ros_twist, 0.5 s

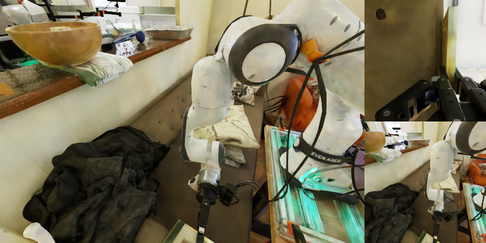R 292 344 240, -11 99 -4, -1 4 100, 12. Camera 310 481 802, 28 -73 -63, -93 -37 2

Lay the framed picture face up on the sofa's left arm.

twist: {linear: {x: -0.002, y: -0.001, z: -0.003}, angular: {x: -0.03, y: 0.01, z: 0.00}}
gripper: {position: 0.036}
